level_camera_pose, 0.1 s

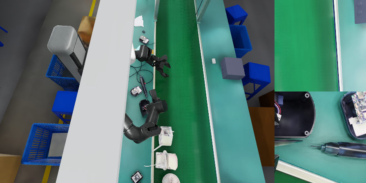R 116 1295 421, -19 93 33, 93 7 36, 46. L 314 1230 718, 79 58 -19, -23 -1 -97, 92. Camera 1368, 0 92 39, 100 0 0
R529824355481593533593507536046 L579808430579558481477499403092

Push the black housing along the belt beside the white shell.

R529826356481593533593507535046
